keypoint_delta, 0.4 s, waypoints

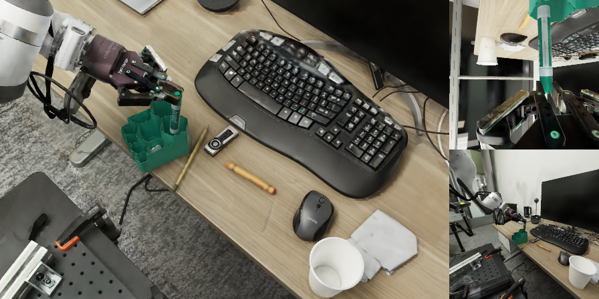R -91 683 540, 89 38 -27, 28 3 96, 18. Camera 873, 0 85 53, 100 0 0

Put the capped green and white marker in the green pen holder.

R494568507504502517495500483
